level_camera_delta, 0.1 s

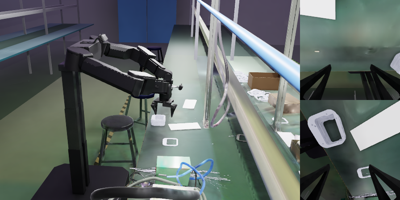R 83 706 1689, 0 100 0, 93 0 -38, 99. L 121 724 2014, -2 100 0, -11 0 -99, 99. Camera 809, 0 34 94, 100 0 0

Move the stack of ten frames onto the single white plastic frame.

R491502534500488500501 L500500500500500500501
